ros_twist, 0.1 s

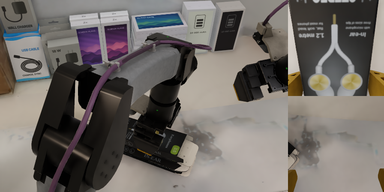R 271 -274 216, 48 -1 -88, 1 -100 2, 93. L 307 -48 75, 0 12 -99, 77 -63 -8, 71. Camera -77 76 620, 68 -18 -71, -25 -97 0

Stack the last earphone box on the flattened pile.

right_twist: {linear: {x: 0.000, y: 0.000, z: 0.000}, angular: {x: 0.00, y: 0.00, z: 0.00}}
right_gripper: {position: 0.093}
left_twist: {linear: {x: -0.004, y: 0.002, z: -0.032}, angular: {x: 0.00, y: 0.00, z: 0.00}}
left_gripper: {position: 0.070}
